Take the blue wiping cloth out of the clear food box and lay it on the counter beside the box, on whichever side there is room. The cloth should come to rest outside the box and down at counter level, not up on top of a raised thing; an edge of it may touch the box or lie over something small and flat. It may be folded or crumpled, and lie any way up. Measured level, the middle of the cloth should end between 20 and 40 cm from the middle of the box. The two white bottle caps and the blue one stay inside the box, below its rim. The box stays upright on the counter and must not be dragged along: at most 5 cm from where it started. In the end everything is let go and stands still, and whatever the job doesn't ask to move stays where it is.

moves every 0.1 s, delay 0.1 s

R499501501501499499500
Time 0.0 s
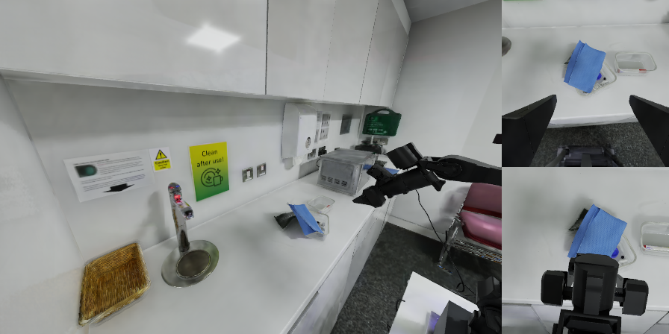C518 R601575387456568559580499560086

R496503504503497498500
R491507508505495495500
R486511512508493492500
R482515515511490490500
R480519517513488488500
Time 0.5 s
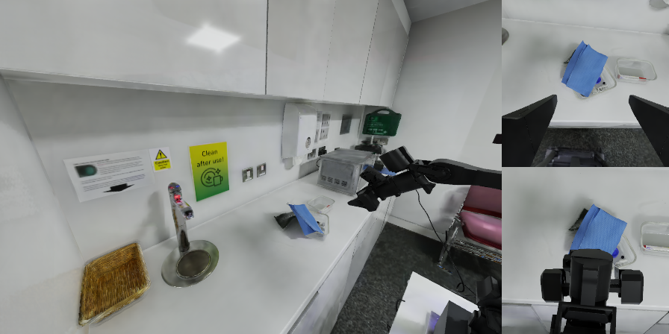C518 R597578390456566561573488567086

R477521517515486486500
R475524517516485484500
R474527516517485483500
R474529514518485482500
R474530511519484481500
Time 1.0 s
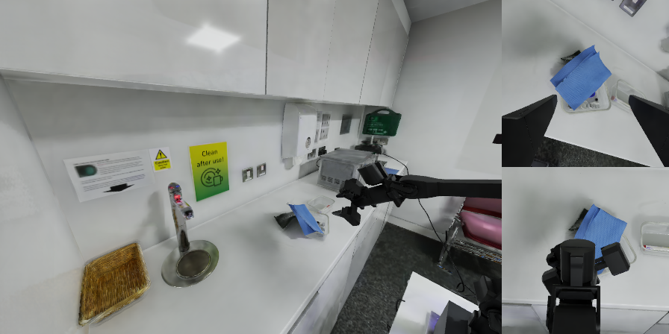C518 R585591398456561566546453575086

R474531508519484480500
R476531506519485481500
R479530503519486481500
R482529500518486482500
R484527499517487483500
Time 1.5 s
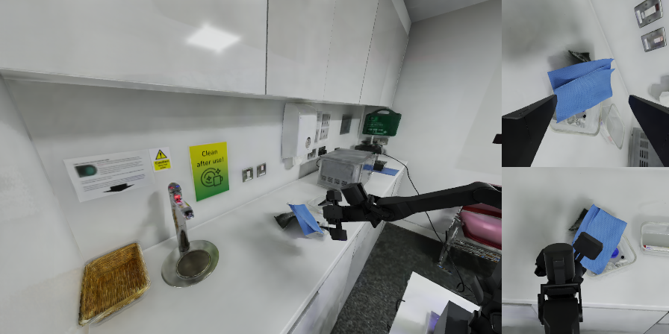C518 R574606401456554571505422562086

R486525497515489484500
R489522496514491485500
R492518496512492488500
R494515496510493490500
R496511497507496493500
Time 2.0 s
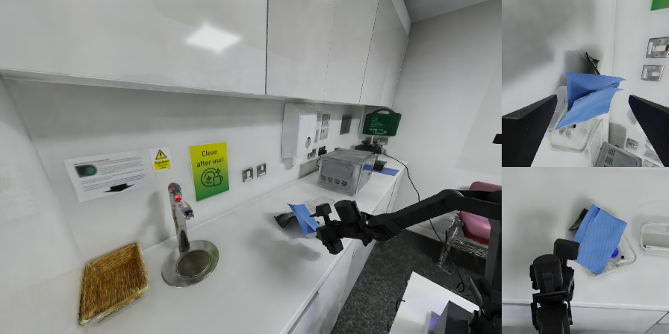C518 R568617399455548575473413540086

R498506498504498496500
R499502500
hold
hold
hold
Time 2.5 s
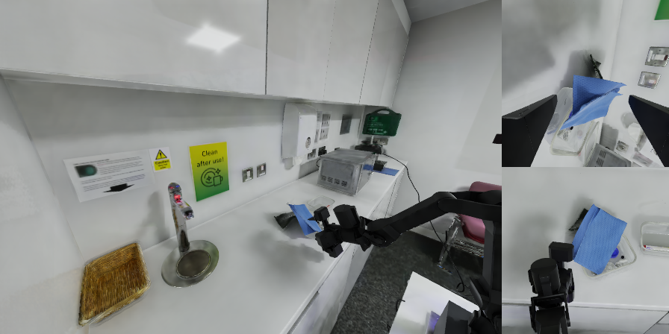C518 R567620399454547576468412535086

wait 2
R494505509
R483516527
R480519532
R489511518
R497503504
hold
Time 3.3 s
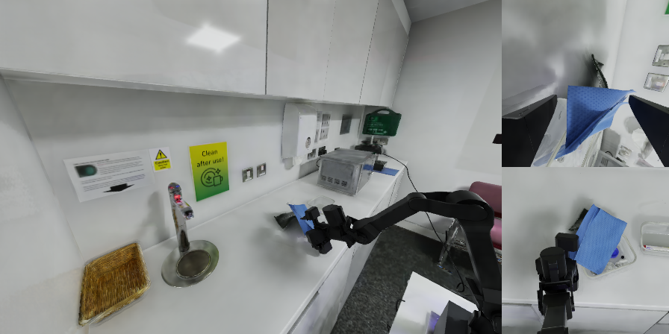C518 R562626408455547576468412535086

hold
hold
R497497500503501502494
R493493500505501504494
R492491500507501505488
R492491501507500505488
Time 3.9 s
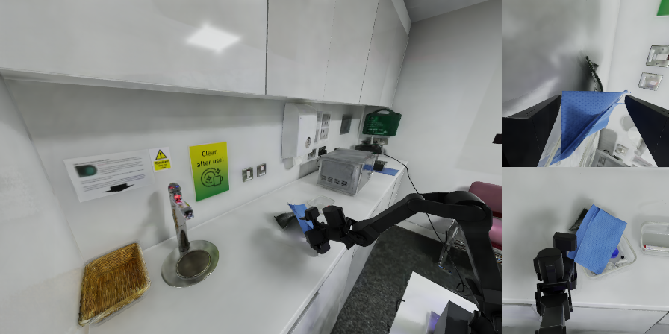C518 R560624408454542578471410531076

R492491501507500505488
R493492501507500504488
R497494504503501505488
R501497508498502506488
R504498511496503506488
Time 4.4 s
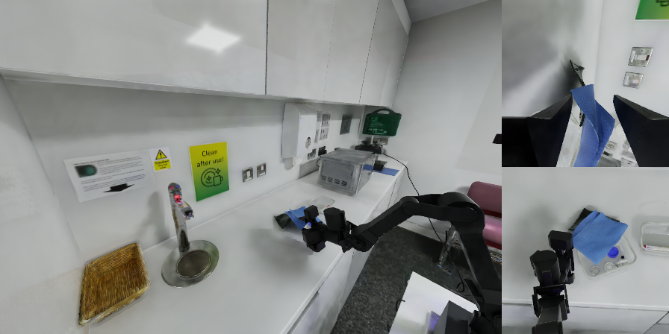C518 R557620409452531582478405523047

R503498511496502506488
R503498510496502507488
R503498510495502507488
R503498511495502506489
R503498511496502506488
